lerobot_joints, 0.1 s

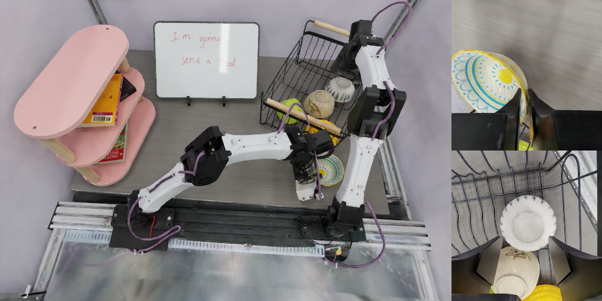R joints -6 137 131 -52 17 24, 561 -396 125, 48 -33 -81, -56 -83 1, 68. L joints -71 139 121 -49 17 101, 173 -239 62, -17 -45 -88, -12 89 -44, 5. Camera -187 28 887, 46 2 -89, 6 -100 0
{"right_j1.pos": -6.0, "right_j2.pos": 137.2, "right_j3.pos": 131.5, "right_j4.pos": -51.6, "right_j5.pos": 16.6, "right_j6.pos": 23.8, "right_grip.pos": 78, "left_j1.pos": -70.5, "left_j2.pos": 139.2, "left_j3.pos": 120.7, "left_j4.pos": -48.8, "left_j5.pos": 17.4, "left_j6.pos": 101.2, "left_grip.pos": 6}

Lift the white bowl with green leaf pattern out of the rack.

{"right_j1.pos": -6.0, "right_j2.pos": 137.2, "right_j3.pos": 131.5, "right_j4.pos": -51.6, "right_j5.pos": 16.6, "right_j6.pos": 23.8, "right_grip.pos": 79, "left_j1.pos": -71.0, "left_j2.pos": 140.3, "left_j3.pos": 123.1, "left_j4.pos": -52.9, "left_j5.pos": 19.7, "left_j6.pos": 101.4, "left_grip.pos": 0}
